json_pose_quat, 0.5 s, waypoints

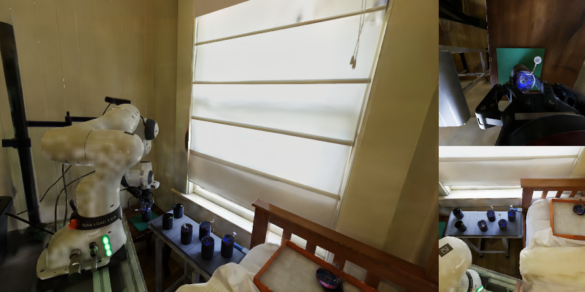R 266 553 -182, 0 -1 -100, -25 97 0, 60. Camera -13 -613 556, 59 78 -22, 81 -58 7
{"arm": {"position": [0.266, 0.553, -0.182], "rotation": [0.002, 0.128, -0.992, 0.003], "gripper": 0.060}}

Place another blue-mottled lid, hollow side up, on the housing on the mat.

{"arm": {"position": [0.265, 0.553, -0.183], "rotation": [0.000, 0.125, -0.992, -0.001], "gripper": 0.085}}
